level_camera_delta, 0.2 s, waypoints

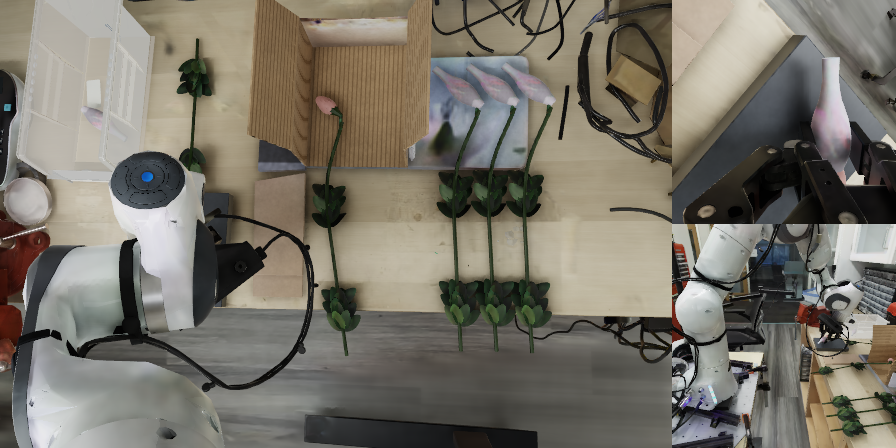R -361 816 25, -29 92 -25, -70 -38 -61, 29. Camera 865, -15 98 12, 99 15 0

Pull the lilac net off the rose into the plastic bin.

R525496463499500500499
